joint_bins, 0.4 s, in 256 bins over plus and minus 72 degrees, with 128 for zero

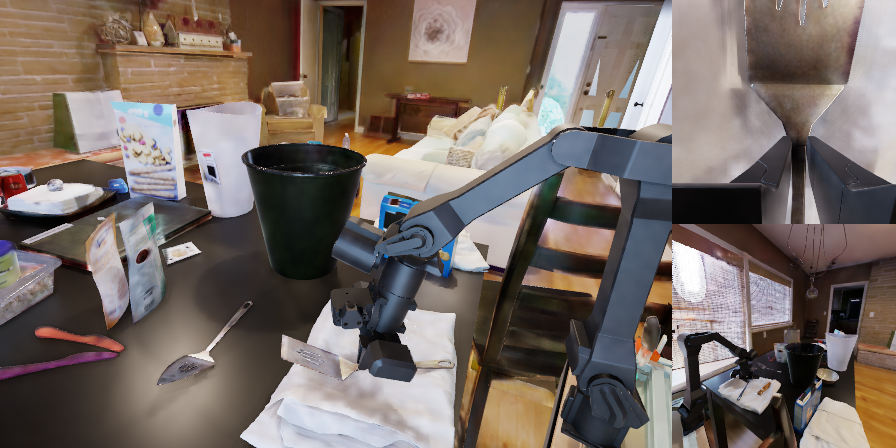R joints 15 94 51 -32 -7 -27, 300 103 43, 20 18 -96, 69 -73 0, 7. Camera 79 498 476, 54 -74 -41, -80 -60 4

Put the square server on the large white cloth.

128 130 127 130 128 128 0
